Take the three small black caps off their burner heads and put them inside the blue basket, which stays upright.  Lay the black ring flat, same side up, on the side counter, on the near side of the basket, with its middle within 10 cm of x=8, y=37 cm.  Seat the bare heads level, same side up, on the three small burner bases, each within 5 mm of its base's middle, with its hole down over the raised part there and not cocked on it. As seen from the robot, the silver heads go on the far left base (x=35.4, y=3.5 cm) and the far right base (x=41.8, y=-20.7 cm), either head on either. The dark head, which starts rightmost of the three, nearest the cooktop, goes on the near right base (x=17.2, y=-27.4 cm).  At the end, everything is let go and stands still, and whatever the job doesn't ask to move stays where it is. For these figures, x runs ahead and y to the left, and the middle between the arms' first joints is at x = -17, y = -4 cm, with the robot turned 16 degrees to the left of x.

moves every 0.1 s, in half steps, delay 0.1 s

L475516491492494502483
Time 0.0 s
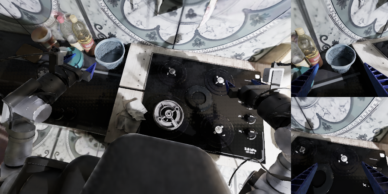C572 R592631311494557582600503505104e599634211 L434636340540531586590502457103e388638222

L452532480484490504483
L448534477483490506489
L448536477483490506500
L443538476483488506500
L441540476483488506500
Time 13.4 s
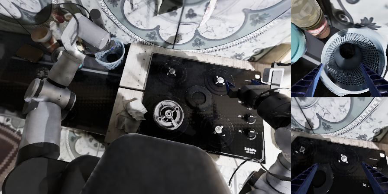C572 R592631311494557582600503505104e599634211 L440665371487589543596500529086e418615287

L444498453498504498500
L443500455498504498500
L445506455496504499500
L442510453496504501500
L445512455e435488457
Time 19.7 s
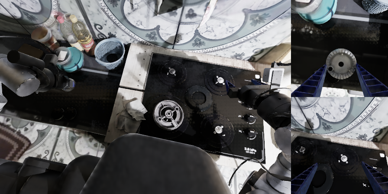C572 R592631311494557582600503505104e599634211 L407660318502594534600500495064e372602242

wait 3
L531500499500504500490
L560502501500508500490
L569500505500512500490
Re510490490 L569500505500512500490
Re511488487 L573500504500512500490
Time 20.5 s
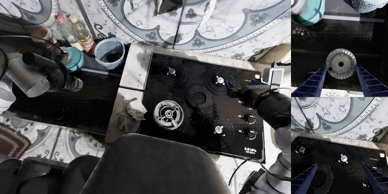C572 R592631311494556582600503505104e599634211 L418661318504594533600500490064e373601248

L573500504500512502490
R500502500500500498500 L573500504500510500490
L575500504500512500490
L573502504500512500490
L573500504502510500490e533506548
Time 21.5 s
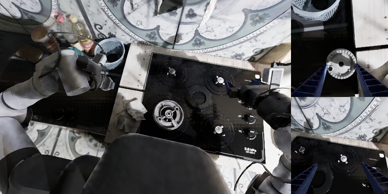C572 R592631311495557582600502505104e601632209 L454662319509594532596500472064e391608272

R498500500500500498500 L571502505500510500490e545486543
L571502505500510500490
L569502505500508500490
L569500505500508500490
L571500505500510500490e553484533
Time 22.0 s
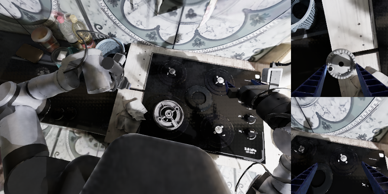C572 R592631310495557582600501505104e601631208 L470662320512594531594500465064e402609282

L569500505500510500490e550476532
L567496505500510500490
L571494505500510500490
L569492505500508500490
L569494505500508500490e558478522
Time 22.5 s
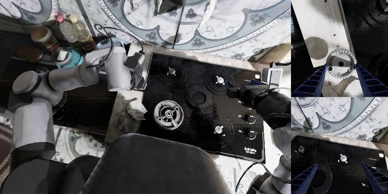C572 R592631311495557582600501505104e601631208 L488662321515594530590500456064e416607289

L569496507500510500490e560474519
L567496507500508502490
L561520505500508500490
L554540504500506500490
L535542502498504500490
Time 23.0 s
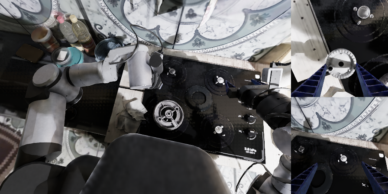C572 R592631311495557582600501505104e601631208 L507663322518594529586500449064e432604293

L516536500
L502536502
L498526498500500502523
L498510498500500500523
L500502500500500500517
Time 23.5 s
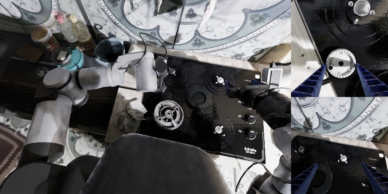C572 R592631311495557582600501505104e601631208 L511671322518594529585500447076e436608292

Le500492502
hold
hold
hold
R484504502496500499483 L498474500
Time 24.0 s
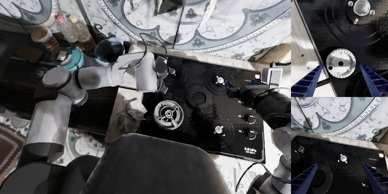C572 R592631311495557582600501505104e601631209 L511671322518594529585500447085e435607292

R466510504491500498483 L498450498
R450516505487500499490 L474444495500490500500
R444518506485500499500 L450458489498480500500
R450514507487500499500e517464531 L448470489498482500500
R452514507489500498500e521458528 L445490484498482500500
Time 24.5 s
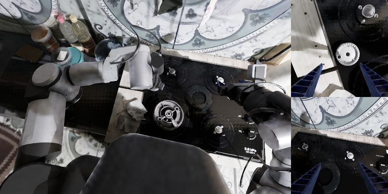C572 R583634312497564577600501503088e602628215 L505662321515595529589500454085e432603293

R450518505487500499500 L434504482498478500500e445480494
R448518506485500499500 L432510478498478500500e441476493
R450516507487500499500 L432508480498480502500
R448516507487500499500e504458546 L432512478496480501500
R448518506485500499500e506450544 L432514478496478501500
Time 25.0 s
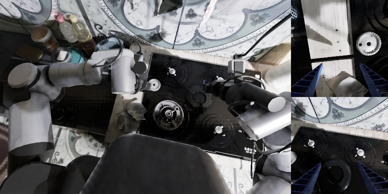C572 R570638313498572569600501502088e603621227 L487661318508595530597500475085e418599291

R454516506485500497500 L432510478496478501500
R450518505485500499500 L431510476496478501500e446476479
R448518507488500501500e483472551 L432510478498478500500e448470477
R448518507487500499500e486464546 L434508478498478500500
R452516507485500497500 L431508476496478501500
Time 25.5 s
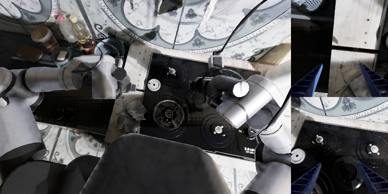C572 R557642315499580560600501500088e601613240 L469663313501596529600500496085e404595285

R450516505485500499500 L433510476496478501500
R450518507486500501500e471476545 L435510476496478499500
R448518507486500501500e473468543 L433512474496478499500
R452516507487500499500 L433512476498478500500
R450518505485500499500 L435514474496478501500
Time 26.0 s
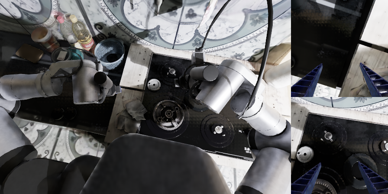C572 R544646317499587550600501500088e593606252 L452666308496596526599500517085e391591276

R450518505485502499500e462474541 L435516474496478499500
R450516505485502499500e465464537 L435516474498478498500
R450512507487500499500 L434516472498478498500
R448512506486500501500 L435516474496478499500
R450512505486502501500 L435516474496478499500
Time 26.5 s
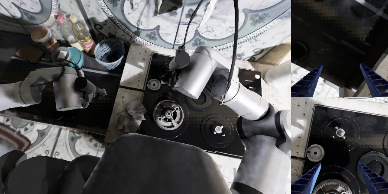C572 R531650318500592539600500499088e583601262 L435669303491597523593500536085e381584264

R450510505485502499500e454466531 L434516472498476498500
R448510504485502499500e453456529 L432518470496476501500
R453506509487502499500 L432516472496476501500
R452516507488500501500 L434516472498476498500
R454522506488500501500 L432516472498476498500
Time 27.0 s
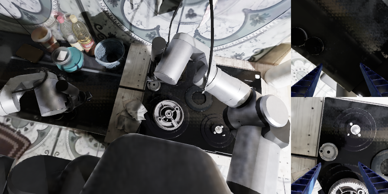C572 R519653320500596528600500497088e570596269 L418673298488597520584500554085e377574253

R458524505488502501500e454480514 L437516473496478499500
R472514504492502500500e472472510 L459512483496484499500
R491516506 L468514487498488500500
R492524502 L471516488500488498500
R492526500 L470516486498488498500
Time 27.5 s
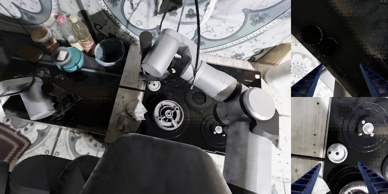C572 R511657321501597522600500497088e562593272 L406676294486598516575500566085e376567247

R494522499 L475514489498490500500
R494518499496500501500e494492501 L481512490498492500500
R496516499e494488501 L484510493
R500508502 L487508495500496500500
R500508500 L488506494500496500500
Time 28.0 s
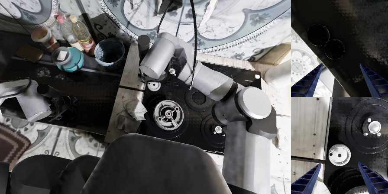C572 R510662321500598521600501496088e560593272 L401679292485598515571500570085e376566245

R496508501 L488506494500494498500
R496510499 L488506494
R496512499 L488506492498496500500
R498510498 L493506495
R497506497 L497504497
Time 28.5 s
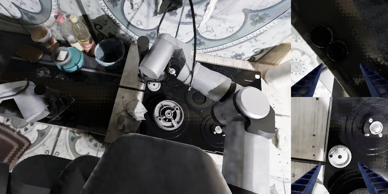C572 R510663322500598521600500496088e560593272 L399680291485598514569500572085e376566245

R499504496
R499504496
Re498492500
Re496492501
hold
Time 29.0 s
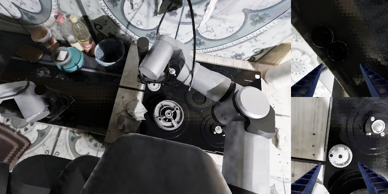C572 R509664321500598521600501497088e560593272 L398680291485598514569500573085e376566245

hold
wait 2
R500514502 L494522499500498500500
R503528503 L487544499500496500500
R503538503498500498500 L483558496
R500538502 L483560498500496500500
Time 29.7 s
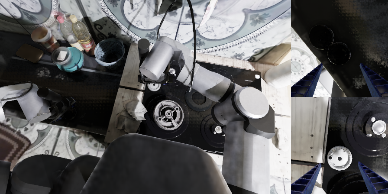C572 R510667322500598521600501496088e560594272 L397686291485598514568500574085e376569247

R500530502 L487550499
R500524500 L493540497
R498514498500498500461 L496520501500500500465
R500508498500498500461 L498508498500500500465
R500502500500498500475 L498500502500500500477
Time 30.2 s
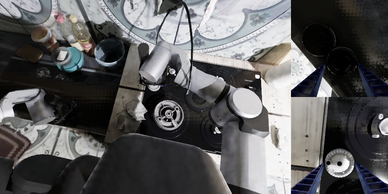C572 R510672322501598520600500496069e559597272 L395695291485598514567500575070e375576250

R502502500500500500485 L498500500500500500484
R502502500500500500485 L498500500500498500484
R502502500500500500485 L498500500500500500484
R500500500 L500476502
R500498500 L501452504
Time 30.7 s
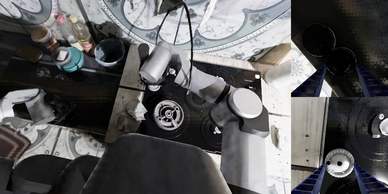C572 R510672322500598520600500497065e559597272 L395695290485598513567500575066e375575249

R500490500 L516442527502504502490
R500484500 L526444541502506502490
R500482502 L527458539504506499490
R498476502 L526462543504506501490
R500470502 L527458547502506502490
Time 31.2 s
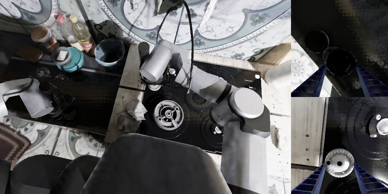C572 R510670322501598520600500496065e559596272 L398683296484598514569501573066e376571249

R500468502 L534456558504506501490
R511470502 L531456557504506501490
R515472503 L532458552504508499490
R515474503500502500490 L527462547504506501490
R508480500 L520472534
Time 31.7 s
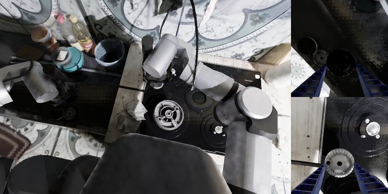C572 R513665322501598520600500496065e561593272 L405674307483597516572501569066e376574253

R523468503 L526466541504506499490
R540456503500502500490 L530456553504508501490
R528466506 L523468540504506501490
R505486503 L512488516e502514508
R496496499
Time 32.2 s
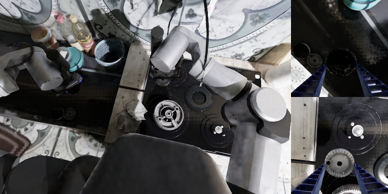C572 R520658323502598519600499494065e566590271 L410666317483597520576500565066e378578258

R496496499
R496496501
R496496501
R496496501
hold
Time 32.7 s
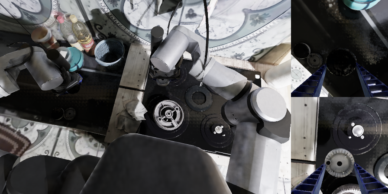C572 R519658323501598519600500495065e566590271 L411666317483597520576500565066e378579258

hold
hold
hold
R506500501 L516498525500502502490
R513500501 L530496553503506503490
R516500500 L539494563506508501490
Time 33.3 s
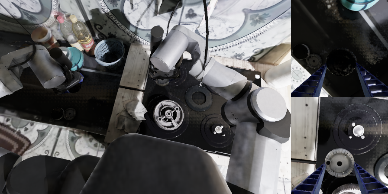C572 R519658323501598520600500495065e566589271 L411666318482596519576501565066e379581260

R518502500500502500490 L536494562507508503490
R520502500 L536494562505508503490
R523502501 L536494560505508503490
R521502501500502500490 L534494562505508503490
R521504501 L537496563505508503490
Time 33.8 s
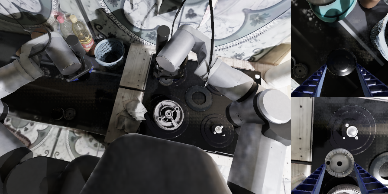C572 R524657323502598520600499494065e569589270 L422665335481595526582500557066e388590273

R521504501e517490494 L536496562505506503490
R523502501500502502490e519488492 L534496560505506503490
R525500503 L534494560505508503490
R523502501500502500490 L534496560507508503490
R522504499 L534498562506506501490
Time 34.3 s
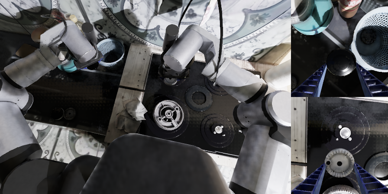C572 R529657324501598520600500493065e573588268 L431664351481593531586501551066e399595282

R523504501 L536502562505506503490
R523504501500502500490 L537504563507506503490
R523502501 L536506560507508503490
R523502501500504500490 L532514559507506503490
R521502501 L534522558507506503490e566524518
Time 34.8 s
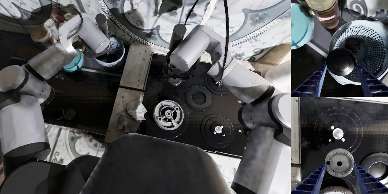C572 R534657324502598520600500492065e576588267 L441666366481591538590500544066e413599289

R520502500 L531524555505506503490e565524516
R523502501 L520540545504504501490
R523502501 L509552539
R521504501500502500490 L503558532502500502490
R523502501 L497560525
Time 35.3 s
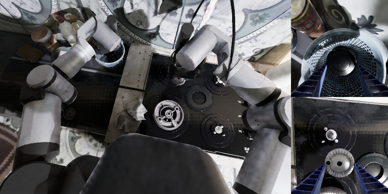C572 R538657324502598520600500491065e579587265 L447675377482589542592500540066e427604292

R525502501500502500490 L490562521
R523502501 L487558513
R518504500 L489530507500498500514
R520502500500504500490 L495504503500498500506
R523502501 L499494504
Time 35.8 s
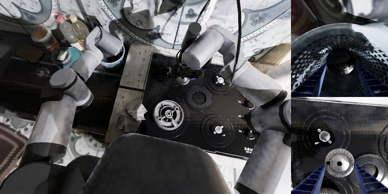C572 R544658325502598520599500489065e581587264 L446689381481589542592500540071e439609292

R523502501 L502496502
R523504501 L505470495
R523502501 L508444488
R521502501 L509432486
R518502500500504500490 L510432479
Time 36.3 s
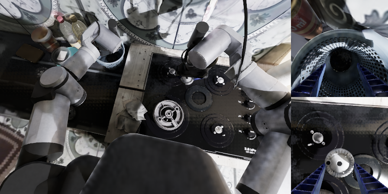C572 R549658325503598520599500488065e584587262 L446681380481589542591500541072e433606292

R516502500 L506436480
R518502500 L496450466500498498514
R521502501 L487460450497496497514
R523504501 L476468440496496499509
R523502501500502500490 L474480438498496498500e437506477
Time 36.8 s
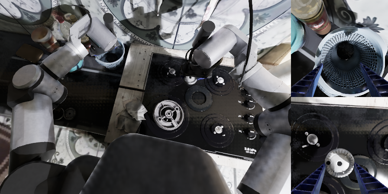C572 R553658325503598520599500487065e585587261 L444667371481589541590500543085e418601291

R525502501 L471492437498494498500e439510475
R523502501500504500490 L468500438495494497500
R523504501 L468500438495494497500
R523502501 L465504436496492499500
R523502501 L468506438496494499500
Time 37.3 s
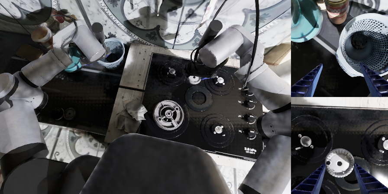C572 R558658325503598520599499486065e587587260 L436665355480591537587500549086e403601284

R523502501500502502490 L468508438496494499500
R525502501 L465508436495492497500
R525502501498504500490 L466510438495492497500
R523502501 L464512440498492498500
R523502501 L466516438498492498500
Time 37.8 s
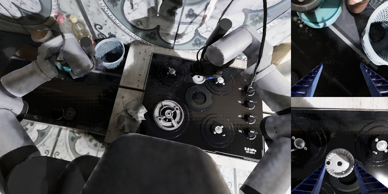C572 R563658326503598520599500484065e589587258 L426667340479592532583500555086e391599275

R522502499 L468516438495492497500
R524504499500504500490 L468516438495492497500
R523504501 L466518438495492497500
R523502501 L466520438495492497500
R523502501 L466518438495492497500
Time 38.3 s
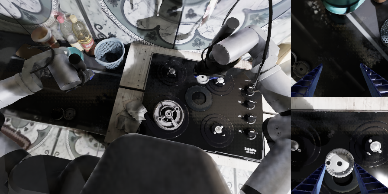C572 R567658326503598520599500483065e590587257 L418671326479594528579500561086e382594266

R525502501 L465518436495492497500
R525502501500504500490 L466516438496490499500
R523502501 L465516436496490499500
R523502501 L465514434497492497500
R523502501 L463514435495492497500
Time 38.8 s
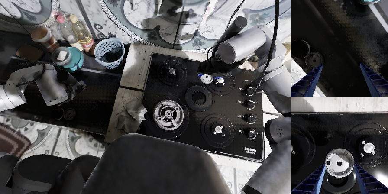C572 R572658326504598520598500482065e592587256 L410675311479595524574499567086e376583256

R525502501 L462518433494492499500
R524502499500504500490 L465520436496490499500
R522502499 L466520442496492499500
R515502501 L477512460
R513502501 L484520475498496498500
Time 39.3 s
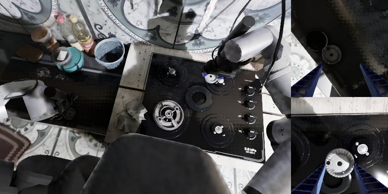C572 R577658327504598520598500481065e593587255 L401679296480596520569500573086e376568248

R512502499 L488528484
R512504499 L488530484
R512504499 L489524488
R510502500 L492518492
R510502500 L492514494500496500500
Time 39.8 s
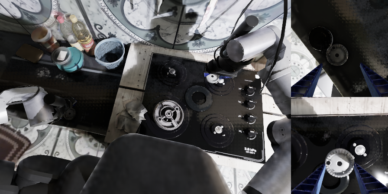C572 R579658327504598520598500481065e593587255 L398684292480596519568500573086e376569247

R508502498 L495512495
R508502498 L494512493
R506502499 L494512493
R506502501 L493512495
R508502500 L495510495
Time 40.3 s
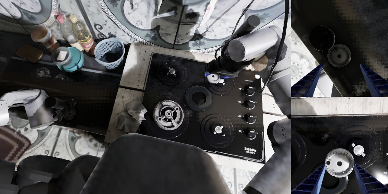C572 R580658327504598520598500480065e593587255 L397687291480596519567500574086e376570248

R506502499 L495506497
L497504497
hold
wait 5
R525504503 L498512502
R550508503 L495522503
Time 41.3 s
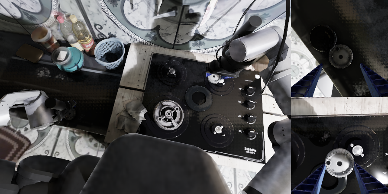C572 R582658327504598520598500481065e594587255 L396689290480596519567500574086e375572248

R564524502 L492530502
R562536502 L492532502
R551536501 L494528501
R525534501 L494520501
R504536501 L496516501
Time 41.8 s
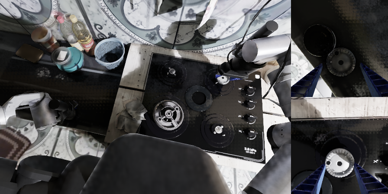C572 R595664328504598520598500480065e595590254 L395696291480596519567499575086e374578249

R500524498500502500523 L498508500498500500462
R502508498500502500523 L498502498498500500462
R502500500500500498517 L500500502500500500475
L500498502500500500485
L500498502500500500485
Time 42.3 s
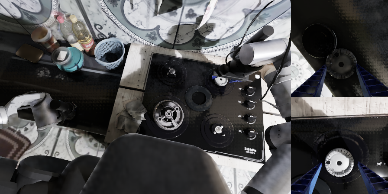C572 R595668328504598520598500479086e595592254 L394697291480596518566500575064e374580249

L501498504500500500485
hold
L503476503
R500498500 L507452503
R500496500 L525440511502506500490
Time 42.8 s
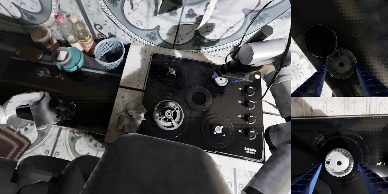C572 R595668328504598520598500479086e594592254 L394694291479596517566501575064e374578249

R500494500 L542444515502510500490
R500496500 L540456516500510498490
R500494500 L545460519500512498490
R500492500 L552458521502512500490
R500490500 L560458521502514500490
